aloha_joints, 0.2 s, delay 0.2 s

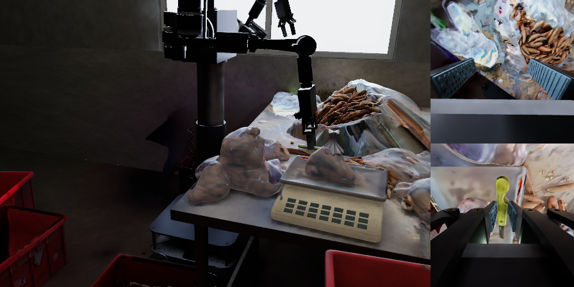R joints -2 37 -68 86 79 -160, 608 -464 175, 17 -1 -99, 9 100 0, 20. L joints -55 -3 -110 78 -125 119, 351 497 475, 32 1 -95, 62 -76 20, 84. Torso joints 297. Base. Camera 715 -1776 641, -32 88 -34, 94 34 0
[-0.967, -0.046, -1.917, 1.363, -2.186, 2.076, 1.00, -0.033, 0.641, -1.189, 1.504, 1.380, -2.790, 0.24, 0.297, 0.000, 0.000, 0.000]

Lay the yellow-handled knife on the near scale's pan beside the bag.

[-0.967, -0.046, -1.917, 1.363, -2.186, 2.076, 1.00, -0.057, 0.662, -1.177, 1.498, 1.354, -2.785, 0.18, 0.297, 0.000, 0.000, 0.000]
